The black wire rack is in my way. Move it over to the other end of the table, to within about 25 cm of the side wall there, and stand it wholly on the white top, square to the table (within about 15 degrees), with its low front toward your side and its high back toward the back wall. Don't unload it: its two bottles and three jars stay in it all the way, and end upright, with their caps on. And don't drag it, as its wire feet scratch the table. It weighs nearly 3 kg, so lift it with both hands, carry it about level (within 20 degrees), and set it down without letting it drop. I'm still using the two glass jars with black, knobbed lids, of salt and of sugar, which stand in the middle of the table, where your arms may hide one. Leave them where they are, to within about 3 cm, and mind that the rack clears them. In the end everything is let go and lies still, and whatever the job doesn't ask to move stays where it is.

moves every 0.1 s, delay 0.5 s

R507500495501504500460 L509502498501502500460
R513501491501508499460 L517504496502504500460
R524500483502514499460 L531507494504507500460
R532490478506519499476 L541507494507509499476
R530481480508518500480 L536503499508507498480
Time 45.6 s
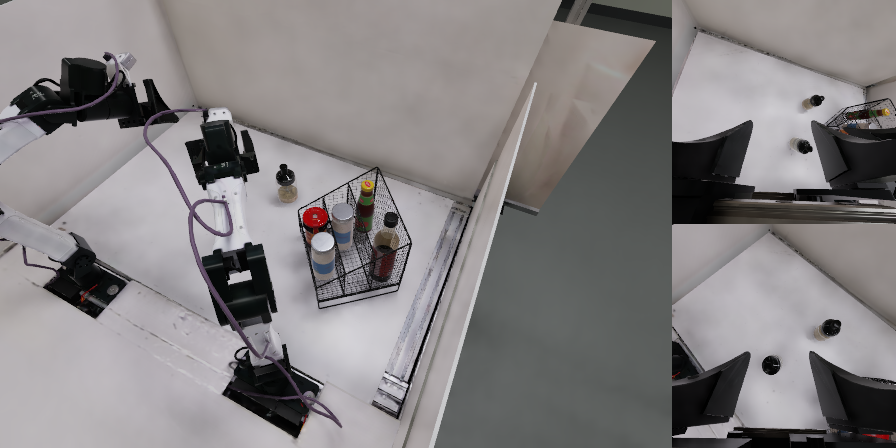C553 R432668421471552581594502533091 L392650445546548575588466468092

R532477481510520500490 L538499500509507497491
R534479482510522500500 L539496501511507496500
R532487483508521500500 L538494501511507496500
R535488481507522500500 L542498498511508497500
R536487480508523500500 L543498499511508497500
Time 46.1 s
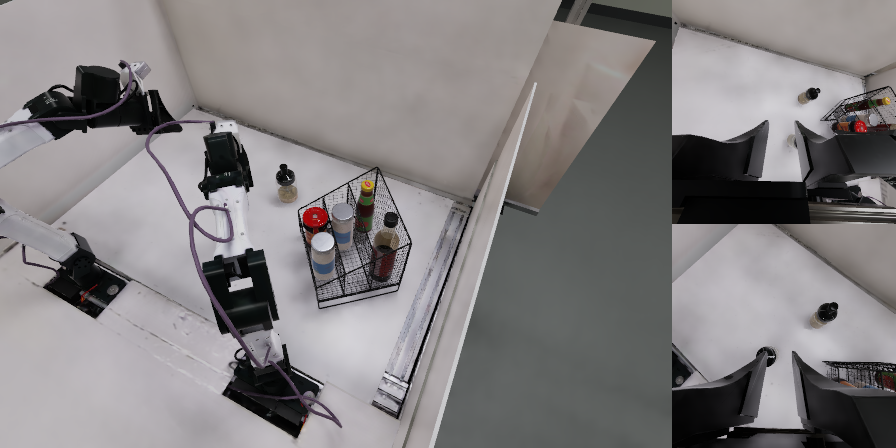C553 R438674416480556580597500524035 L400655441551549570586468460036

R534488482508521500500 L539496499510507496500
R536489479508522499500 L541497498510508496500
R538488478508523499500 L542497498510509496500
R535489480507522499500 L539495498510508496500
R537490478507523499500 L543497496510509496500
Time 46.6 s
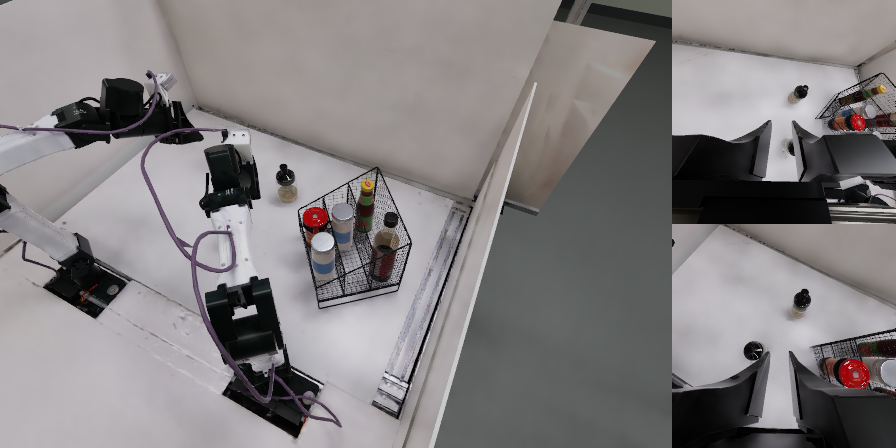C553 R448672408499552585600496503029 L414658439559545567580471448031

R540492476507524499500 L545496495510510495500
R537496476505523499500 L541493496510509495500
R539496474505524498500 L544492495510510494500
R540495473505524498500 L546489494510511494500
R537497474504522498500 L543484494510511492500
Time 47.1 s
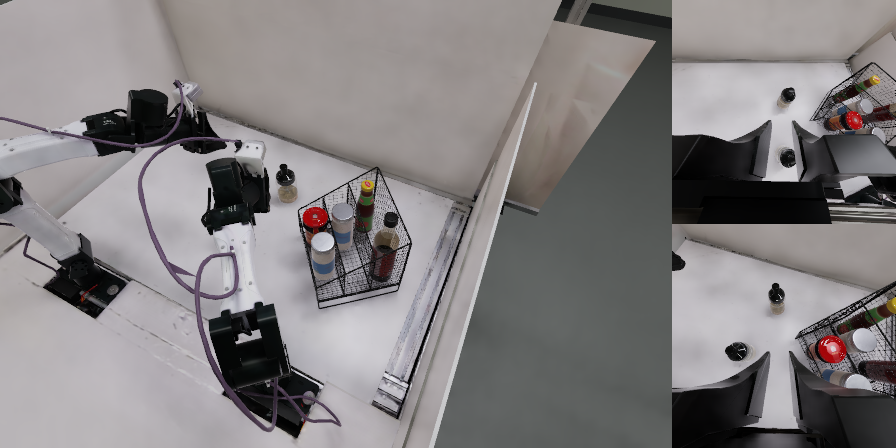C553 R458671401519547586598495482029 L429662437567541562574475437031

R540498472504523498500 L547482493510512492500
R540498471504524498500 L549479492510513491500
R536500473504522498500 L546476493510511491500
R537500471503523498500 L548478491510512491500
R538500470504524497500 L548481490510513492500
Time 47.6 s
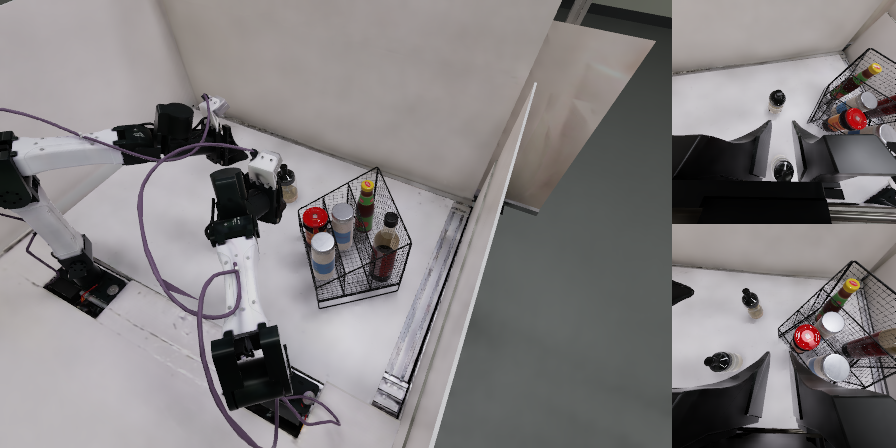C553 R470671393539542582591494459029 L442669434572539557567481428031

R535500472503522498500 L545480492509512491500
R537501469503523497500 L547481491510512491500
R537501468503524497500 L548483490510513492500
R534502470503522497500 L545480490509512491500
R535503469503523497500 L547481489509513492500
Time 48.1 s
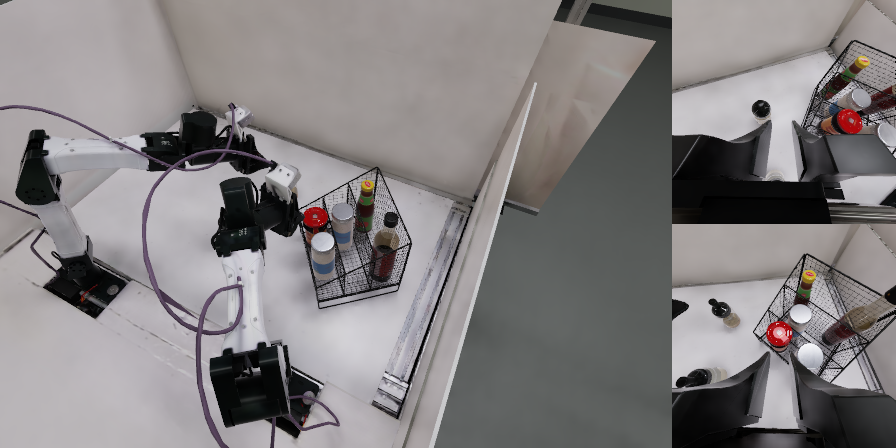C553 R481671385557538572580495440029 L457673432579535550557485419031

R535504468503523497500 L547483488509513492500
R533503470503522497500 L544480489509512492500
R531503471503521497500 L542483488509512492500
R527503474503519497500 L537484489508511493500
R525503476503517497500 L534481491508510493500
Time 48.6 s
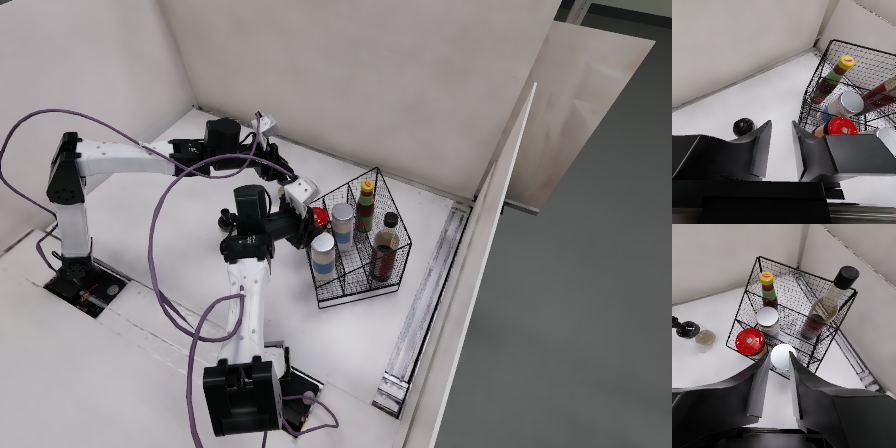C553 R493672377574535558563496422029 L472676429585532541546490412031

R522502478503515497500 L531480492507509493500
R516499483504512497500 L523480493506507493500
R513497486504510497500 L519482492505506494500
R511497488504509498500 L516484492504506495500
R512498488504509498500 L516484493504505495500
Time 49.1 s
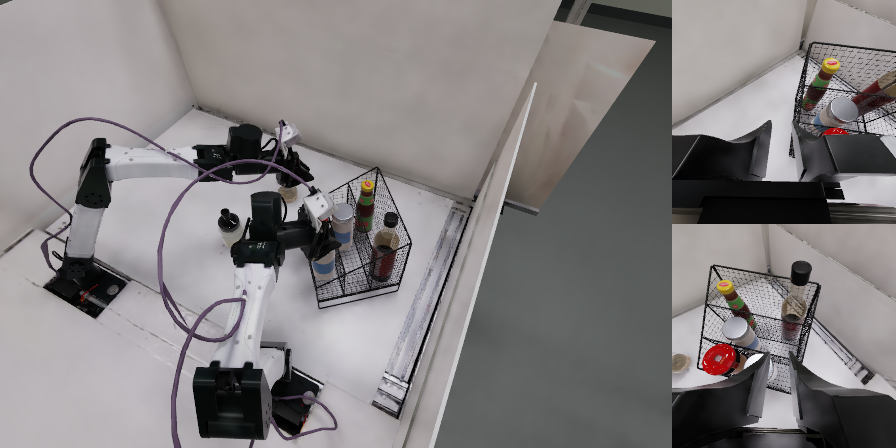C553 R504675369585533541544496410029 L486679426590528532535495406031

R512498488503509498500 L515485493504505495500
R511499489503509497500 L514487493503505496500
R510498489503509497500 L514488493503505496500
R509498490503508497500 L513487494503505496500
R508497491503507498500 L510487494503504497500
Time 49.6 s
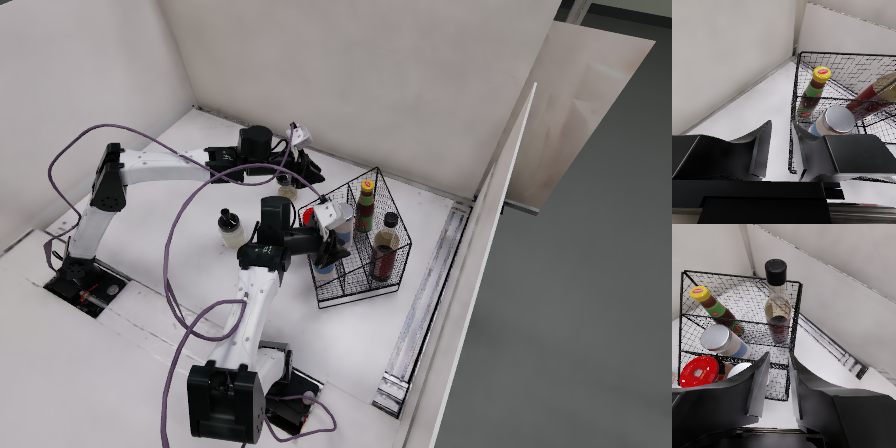C553 R508676365589532533536496407029 L493679425593525528530498405031

R506497493502506498500 L507486495502503497500
R504496494502505498500 L506485495502503497500
R504496494502504498500 L505485495502503497500
R503496494502504498500 L505486496502503497500
R503496495502504498500 L505487496502502497500
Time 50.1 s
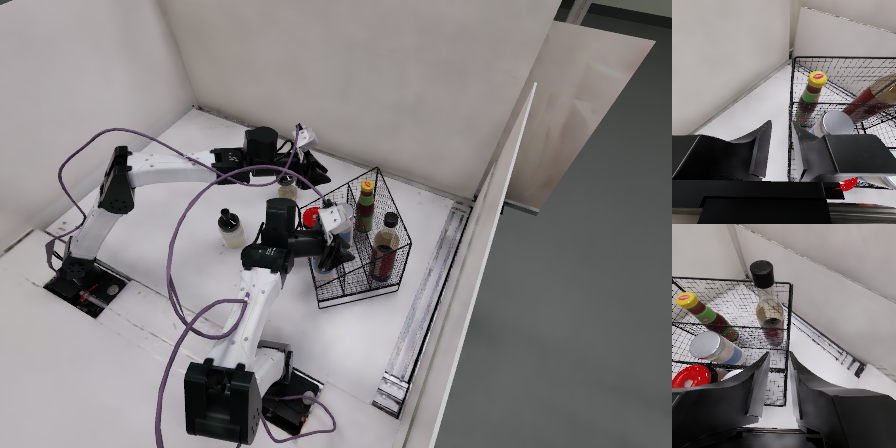C553 R511677362591531528530497405029 L497679425594523525526499404031

R503497495501504498500 L504489496502502497500
R502498496501503499500 L502493497
R501499497 L501496498
L501497500
L500497501
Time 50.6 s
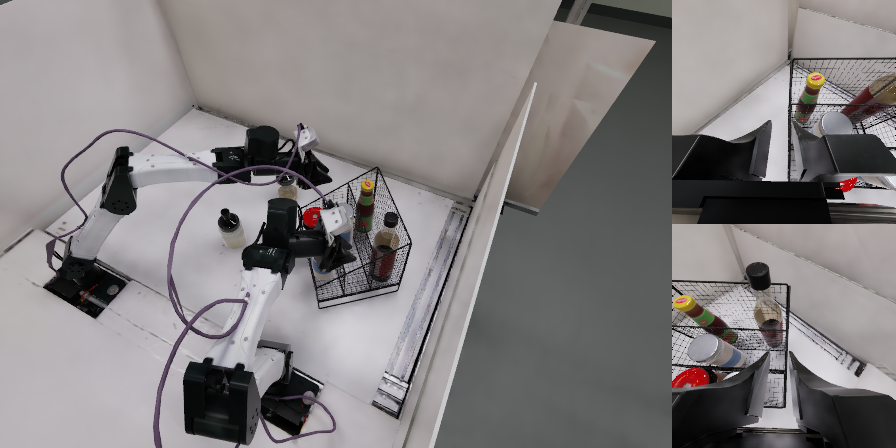C553 R512677362592530526528498404029 L498678424594523524525500403031

L500497501
L500497501
L500497501
L500497501
L500497501
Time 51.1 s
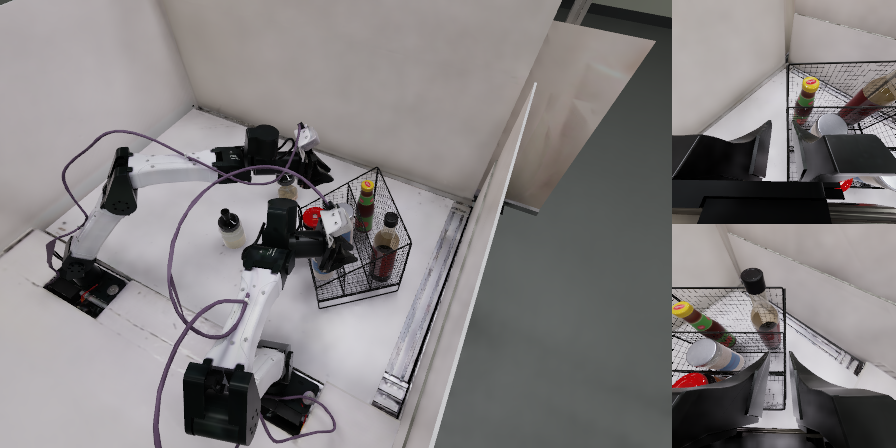C553 R512676361593528524525499403029 L498676423595522523523501403031

L500498501
hold
hold
hold
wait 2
R511509499 L508511498
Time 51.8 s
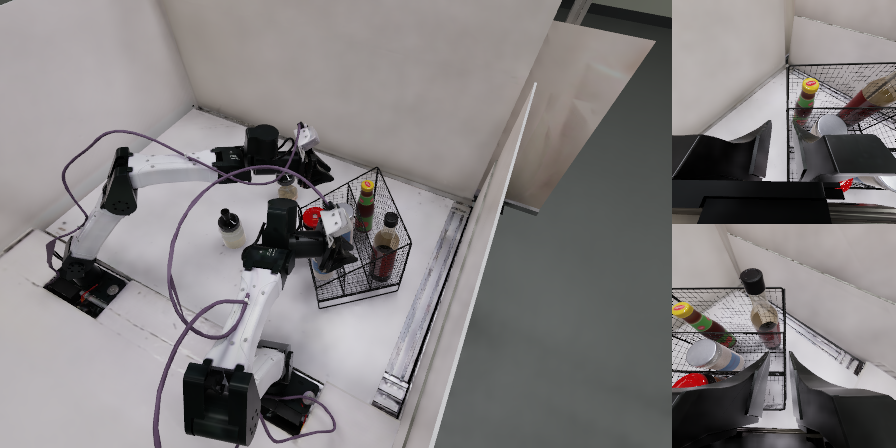C553 R512676361593528524525499403029 L499676423595521523523501403031

R522519497500501500500 L517522496499501500500
R524529499 L521536497
R519532507501497499500 L522548498
R511523516503494499500 L516545498
R509517518503494498500 L512531499
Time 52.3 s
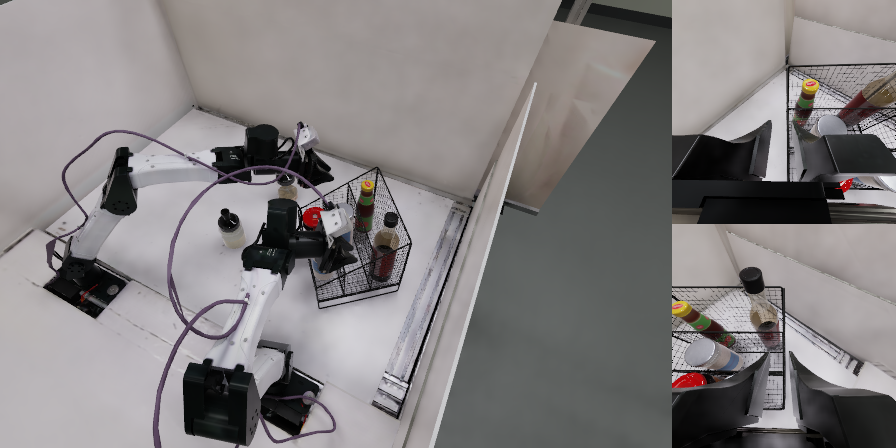C553 R513676360593529523524499403029 L499676423595520523523501403031

R507523515501494500500 L509525499
R505528512501495499500 L507524499
R503518511502495499486 L505520498500500498485
R502507511503496498486 L503521497500500500485
R502496511504496498474 L501520497499500502473
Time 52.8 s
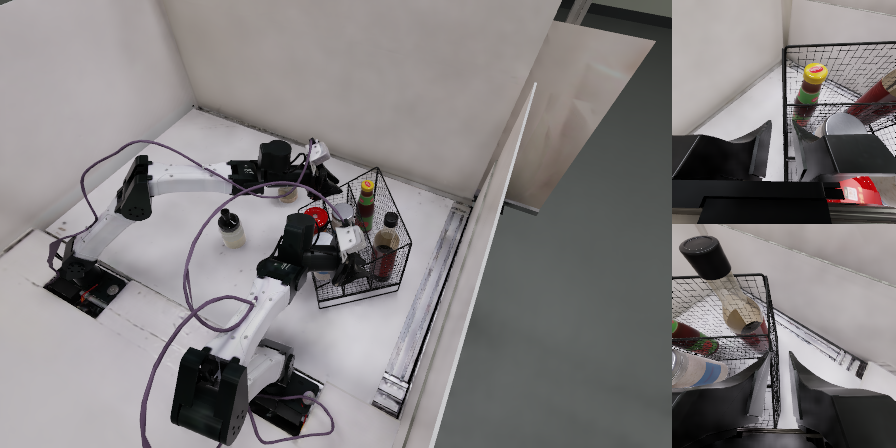C553 R520687357594529518519499402029 L505689423595522522522501403031

R501496506502498498483 L500517496499500502483
R501498504500499499490 L500516496499500503491
R502498500 L499516499499500503500
R502498500 L499516499499500503500
R502498500 L499516499499500503500
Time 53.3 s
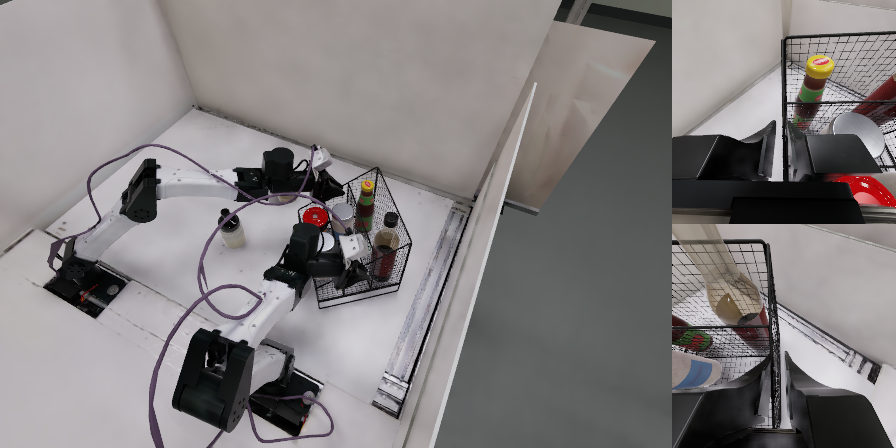C553 R521696359593530521522499403013 L507692424596518522522501403013

R503491502 L500502500500500502498
R503485503 L500490501500500501498
R503485503 L500489501
R504477506 L500477503501500500498
R505470508 L501466505501500497498
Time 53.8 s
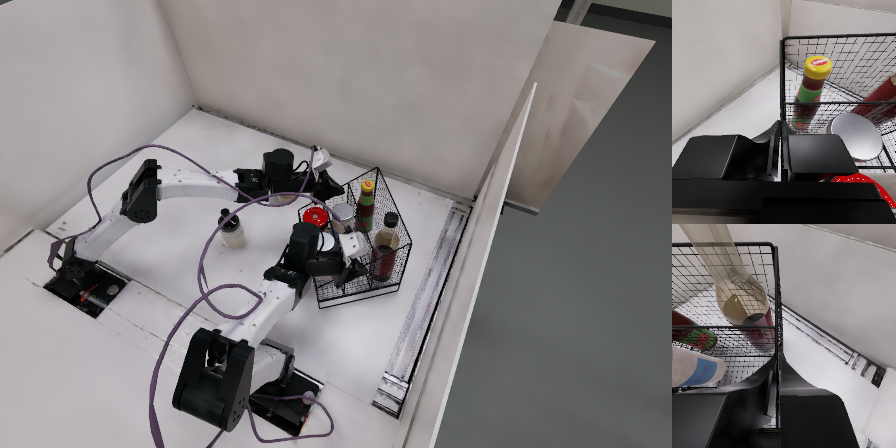C553 R521695361593530523525499403003 L507693423596517522522500403003

R506462510 L501454507502500494498
R507454513503500497497 L502442508503500491498
R507454513504499496496 L502442506503501490498
R507455512506499494496 L502443504503501489498
R506456512508499493496 L501443503504501488498
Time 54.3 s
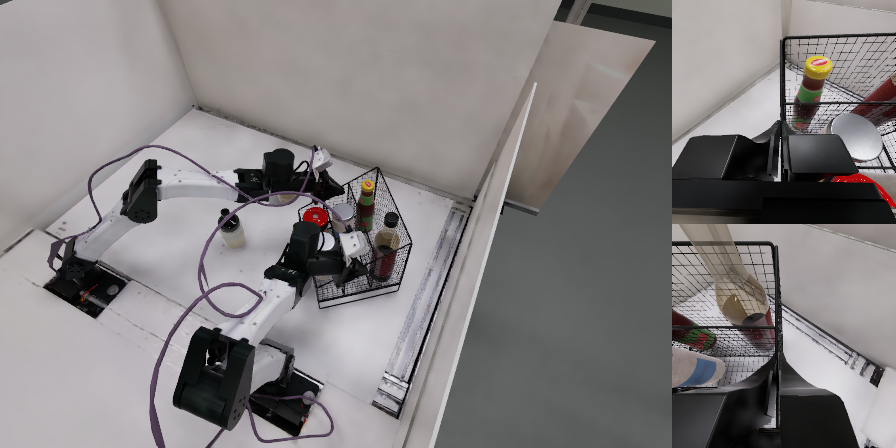C553 R521695361592531522524498403003 L507693423596518522523500403003

R506456512508499493496 L502443503504501487498
R506456512508499493496 L501443503504501487498
R506456512508499492496 L502443503504501487498
R507457511508500492496 L502443502504501487498
R507458510509501492496 L502444502505501487498
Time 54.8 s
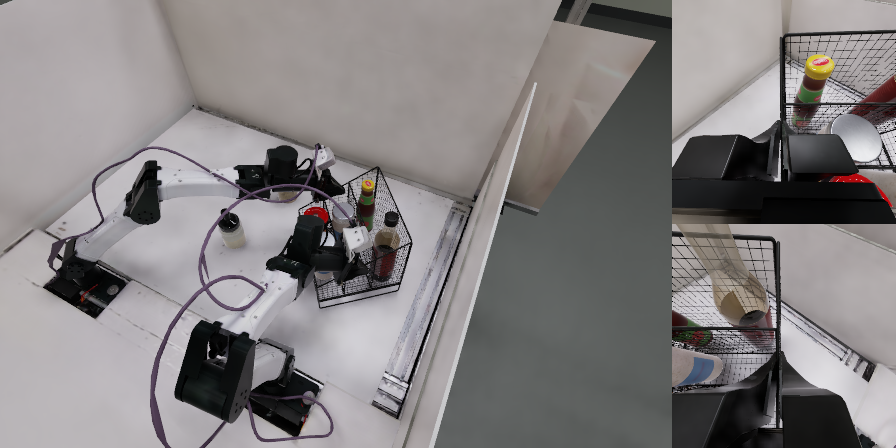C553 R521695361591536520524494403004 L507693423595523522523500403003

R508461509510502492496 L502445501506501487498
R507465508511502493496 L503446500507501486498
R506470507512503494496 L504447500507501486497
R505476505512503494497 L504448502508501486497
R504478505512503495497 L503450502507501486497
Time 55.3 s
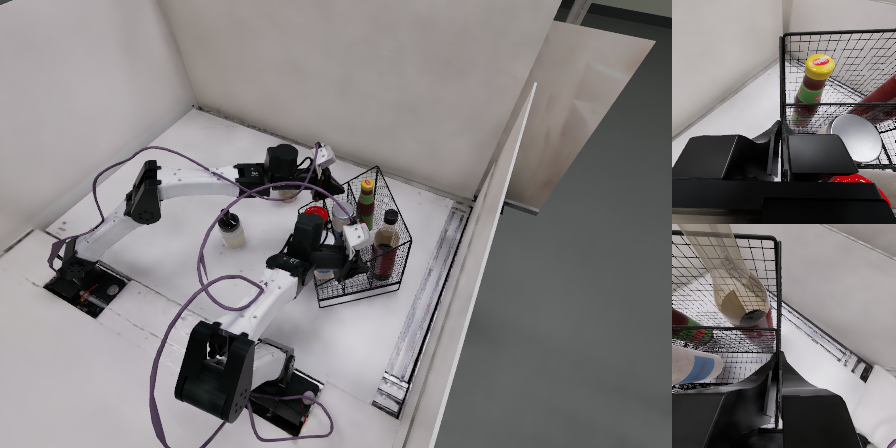C553 R521694361590537521526492404004 L507693424594524522523498403003

R504482504511503496497 L503454502507501487497
R504485503510503496497 L503459501506501488497
R503486503509503497497 L503461501505501488497
R503486503509503497497 L503461501505500488496
R503487503509502497497 L503463501504500488496
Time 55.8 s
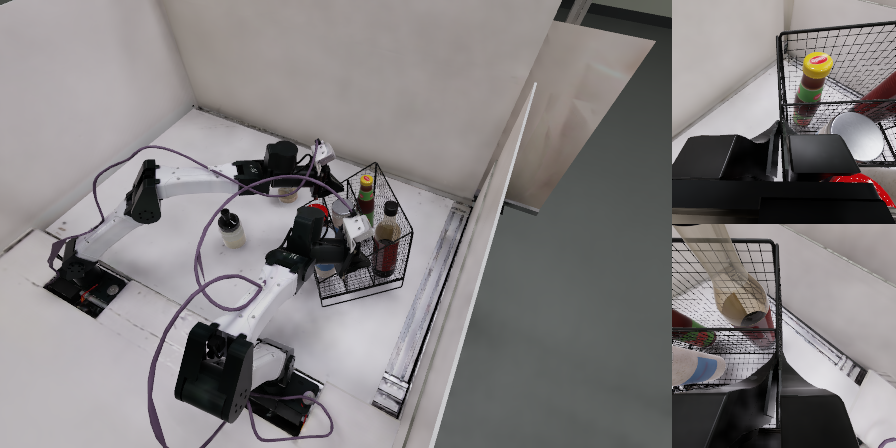C553 R522689363591535522527491404003 L507691425594524522523498403004

R503488503508502497497 L503465501503499488496
R503489504508502497497 L503466502503499489496
R502490505507502498497 L503468502503499489496
R503492504507502498497 L503471503502499489496
R503493504506502498497 L504474502501499489496
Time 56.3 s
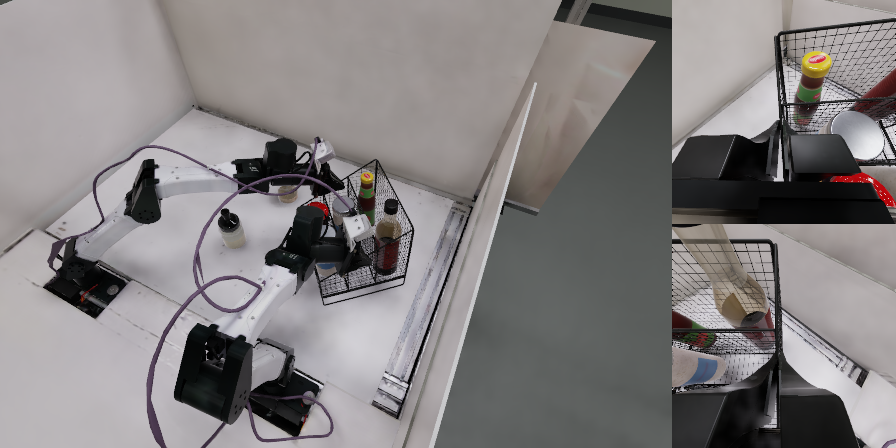C553 R522687363592533522526492404003 L507689425595523521522500402005

R503495504505501498497 L504476502501499490496
R502496504505501498497 L504478501500499490496
R503496504505501498497 L505479501500499490496
R503496504505501498497 L505479501500499490496
R500492505504500499497 L501470503500498489496
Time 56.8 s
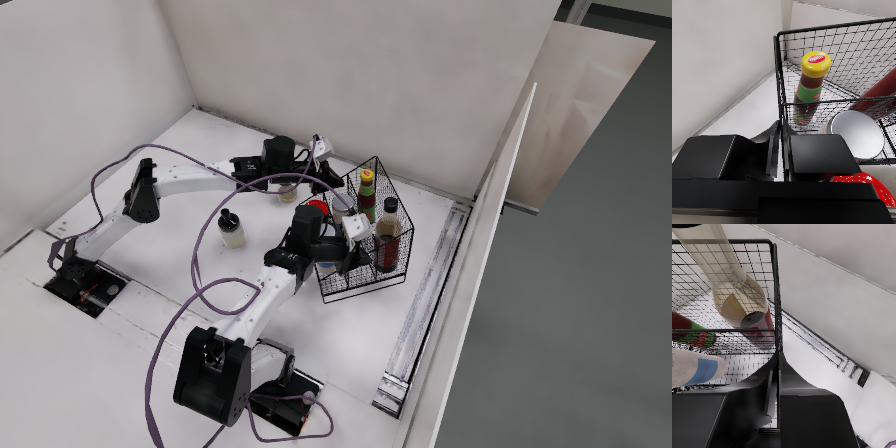C553 R522686363592532522525494403003 L507686425595521521521502402005

R497488505504499499497 L497462504500496488496
R491481507504497499497 L488452507499494488496
R486475509503496499496 L481445509499493487496
R479469512503494499496 L471438512499491487497
R474466514502493500496 L465435514499490486497
R471464518500492501496 L461433516499490486497
R469464519499492501496 L460434519498490487497
R468466521497493501496 L460436521497490487497
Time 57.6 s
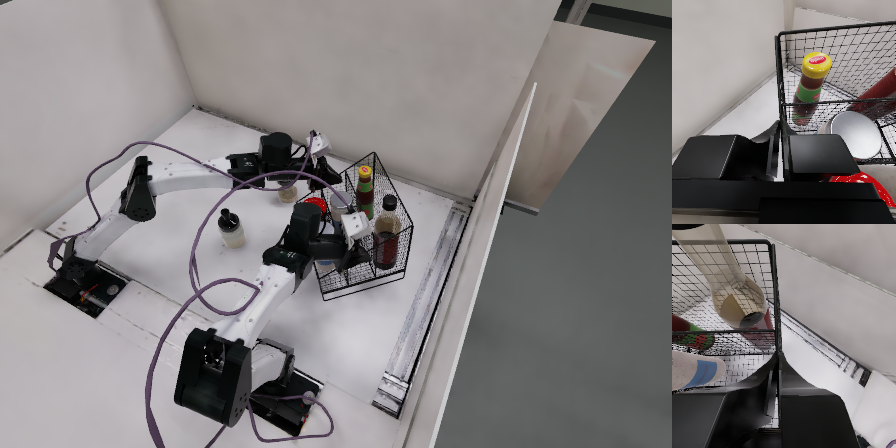C553 R521683364592531523525496403004 L504682425595521524524502403004

R468471524494493502496 L460441523496491487497
R466478527492492502496 L458449526495490488497
R466485528490492502496 L458454527494490488497
R467492524490493501496 L462462524494490489497
R470496519489494500496 L467468521494491489497
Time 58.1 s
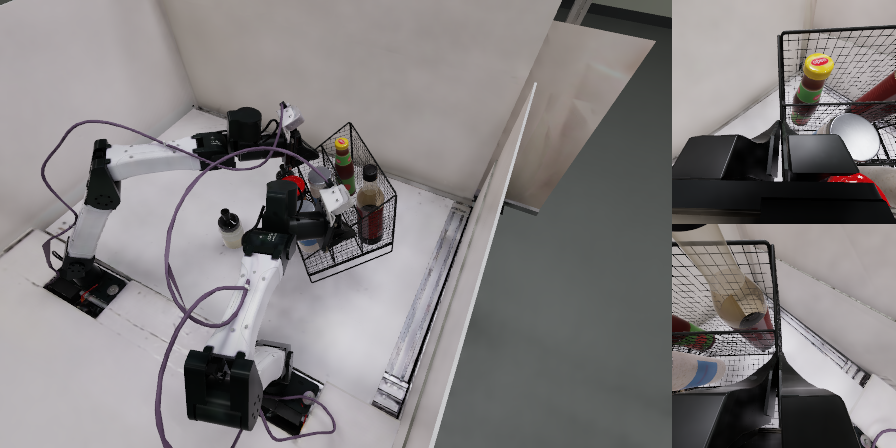C553 R511665370591527533534501406004 L488661429592518534534503406004

R475501515489496500496 L474474518494492488497
R475503514488496499496 L476478518495493488498
R475504515488496498496 L475481518495492488498
R476505514489496498496 L477482518496492488498
R474505515490496497496 L474482519497492488498
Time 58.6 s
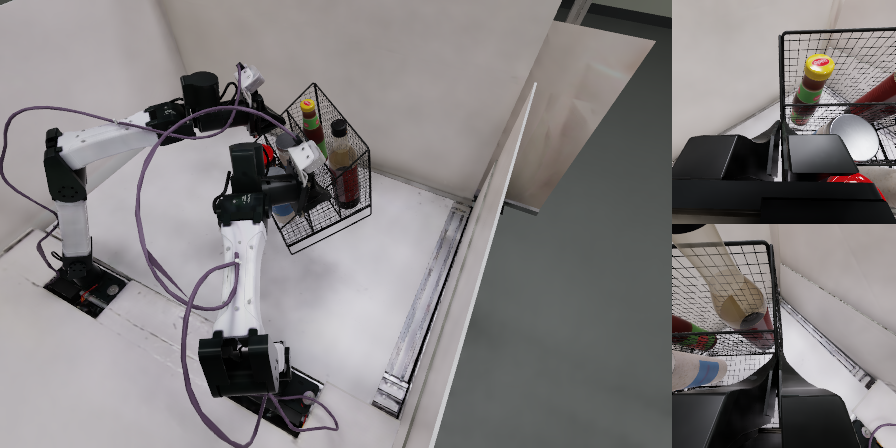C553 R497647381586525544545503411004 L468643438588516545545503411003

R473505514490496497496 L473483519497492488498
R474506514490496496496 L476485519497492488498
R473508515491495496496 L475488519497492488498
R474509514491495496496 L476491519498492489498
R475510513491496496496 L478494519497492488498
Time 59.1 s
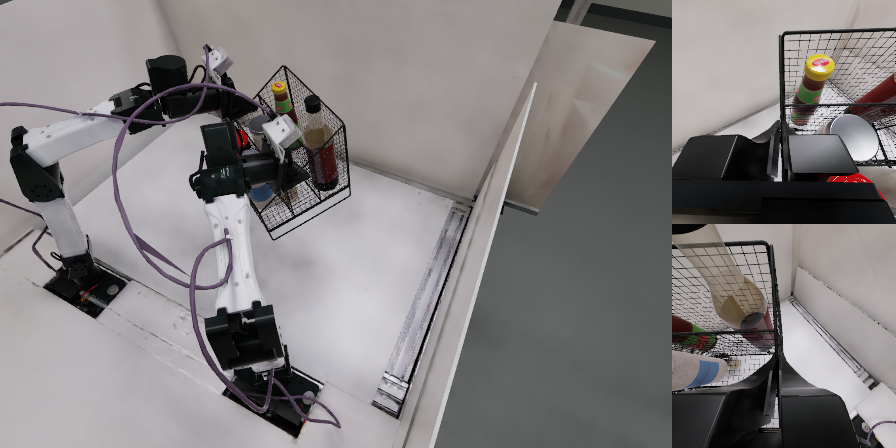C553 R486640388582526552553502415004 L452636442583517553553501415003

R473510514491495496496 L477495520497492489497
R472511514492495496496 L477497520498492489497
R474512514493496496496 L479498520498492489497
R473512514493496496496 L479500521498492490497
R472512515493495496496 L479501522498492490497
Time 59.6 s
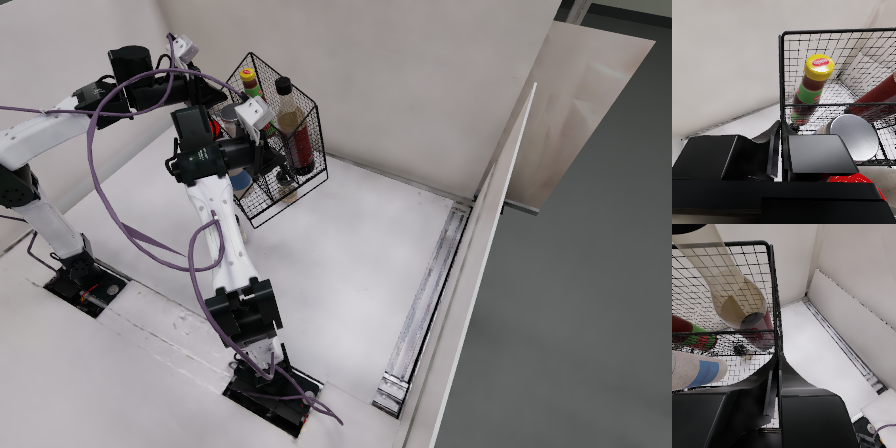C553 R474635395576526560562502421004 L433632445578517561562501421004

R473512515494495496496 L481503523499493490497
R472514515494495496496 L480506523499493491497
R471514516494495496496 L481507524499493491497
R472512517495495496496 L482506526499493491497
R471513517496494497496 L482507526499494492497
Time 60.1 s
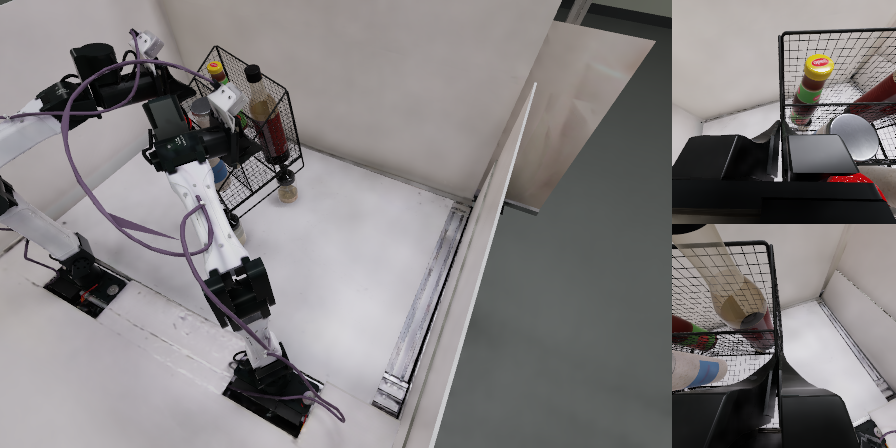C553 R460633402569526568570501428004 L415630447571517569570500428004

R470514517496493497496 L482510527499494492497
R470515517496493497496 L482512528499495493497
R469516519496493497496 L481514529499495493497
R468516519496493498496 L481516530499495493497
R469517519496492499496 L481518531499495494497
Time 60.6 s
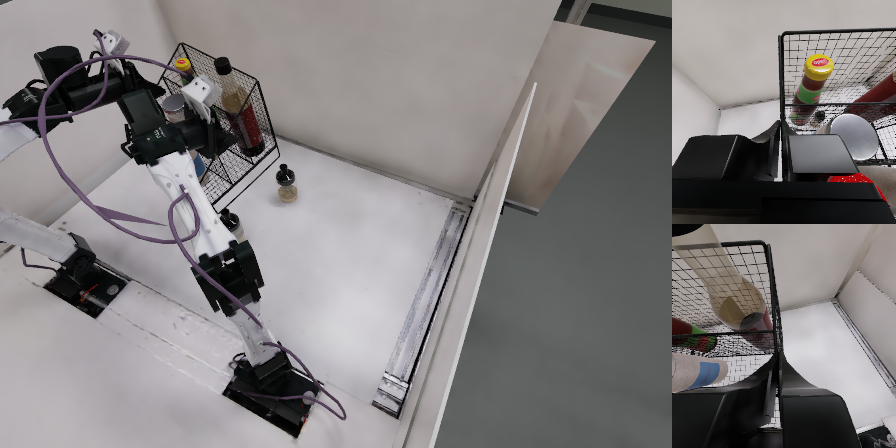C553 R446633408562526574576502436004 L396630448563516576577500437004

R469519519497492499496 L481521532499496495497
R468521519497492500496 L481524533499497495497
R468521519497491500496 L481525534499497496497
R478518516497494500496 L493521534499499496497
R478518516498494501496 L494522535500500496497
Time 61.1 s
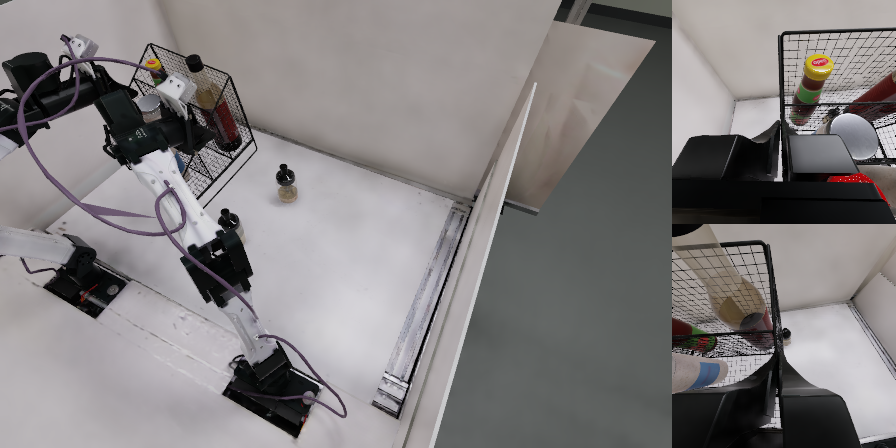C553 R433635414555525580582502443004 L378632449555514582583500444004

R478518515499494501496 L492524536500501496497
R472520517500493502496 L485529535500501497498
R476517515500493502496 L490525534
R476520515501493503495 L489527535500502498497
R476522516501494504495 L488531536500502499497
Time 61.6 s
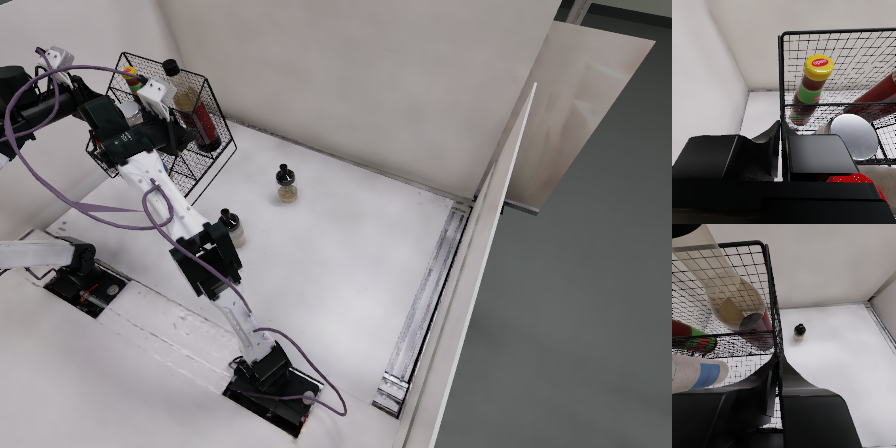C553 R420640419548525584587502450004 L363638449547515587588499453003

R472526517501493504495 L483538536500503499498
R475525515501494505495 L487536535499503500497
R473528515501494505495 L484540535498503501497
R473528515502494506495 L483542534498504501497
R470530514502494506495 L479546533498504501498
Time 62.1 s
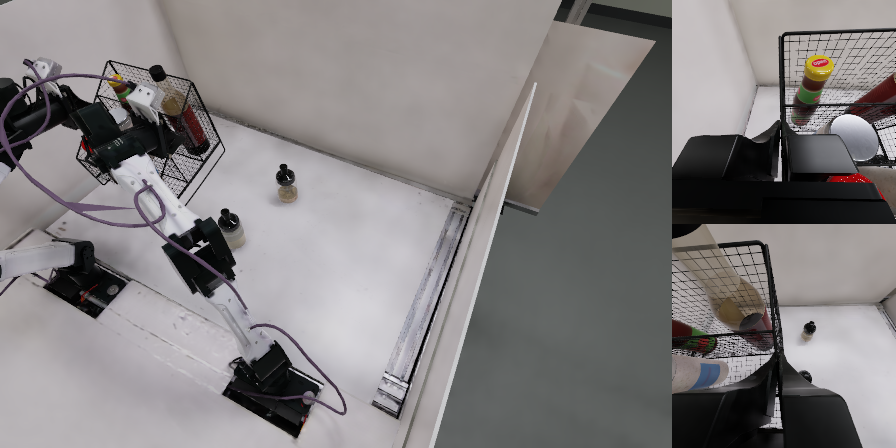C553 R411645423543525587589500455005 L353644449542514590591498458004

R474526513502494506495 L483542532498505501498
R474527512502495506495 L482544531497505501498
R473527511502495506495 L480546531497506501498
R470529511502495506495 L476551530497506500498
R474525510502495506495 L480547529496506501498
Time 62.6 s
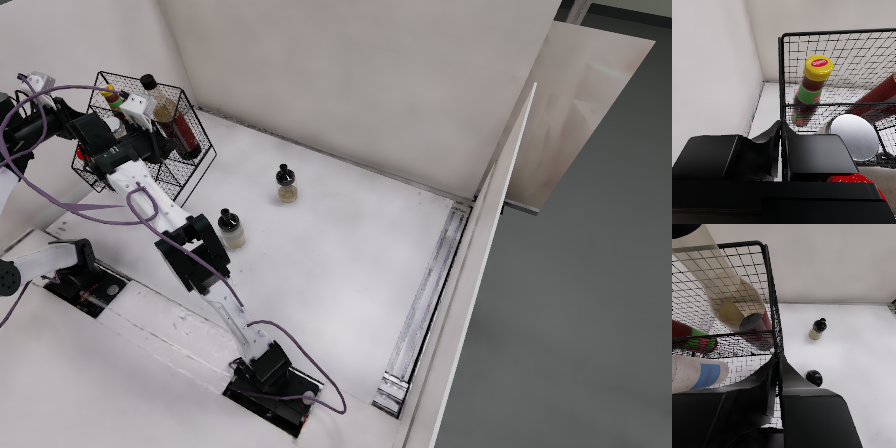C553 R403653426540525588591499459005 L343652449537513592593498463003

R474525509502496505495 L480550528495507500498
R474524508502497505495 L479552528495508499498
R474522508502497505495 L478553527495508498498
R475524508502498505495 L479558525494507497498
R480521507502498505496 L482560523494507496498
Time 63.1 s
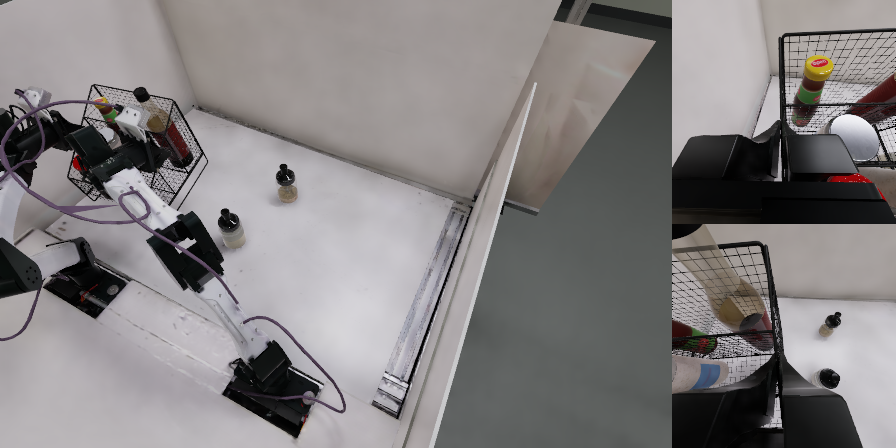C553 R395663429537526589592499462005 L334662451533514593594498467003

R487516504502498505496 L490556520495507495498
R492512502503499505496 L496552517495507495498
R496510501503499505496 L499548515496507495498
R497510500504499506496 L500547514496507496498
R497512499503499506496 L501548513495507496498
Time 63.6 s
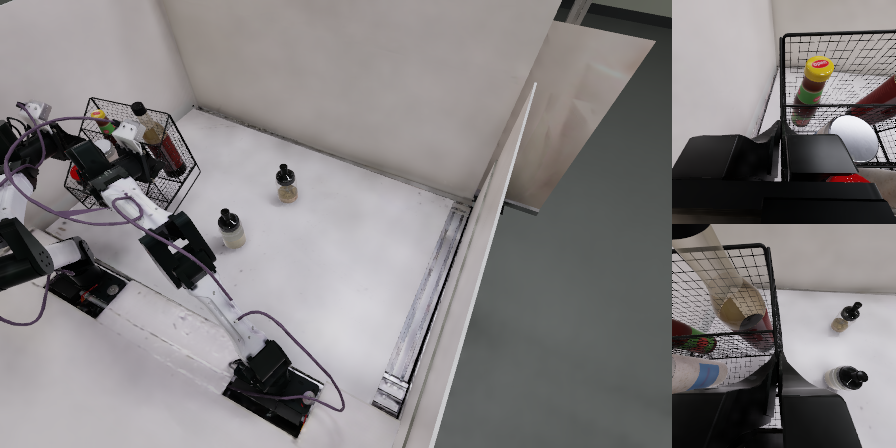C553 R387676432536526590593499463004 L326673453532517593595499468003

R498512499503499505496 L502549511494507495498
R498514498500498503496 L502551509492506493498
R498518497499497502496 L503554507489506492498
R498527495495496499496 L504559503485505490498
R498536494492495497496 L505563500482504489498
